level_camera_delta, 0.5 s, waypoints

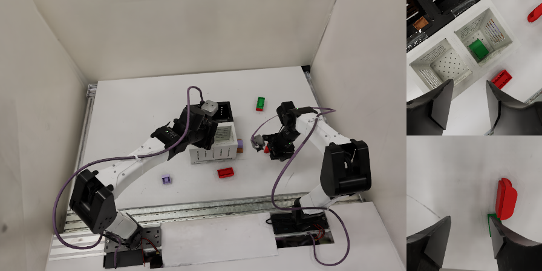R 283 893 467, -25 97 -6, -21 0 98, 53. L -4 778 479, 45 66 60, 85 -11 -52, 47. Camera 966, -2 85 53, 100 2 0

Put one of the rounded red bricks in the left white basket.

R500500500500500500501 L536507450522553484501
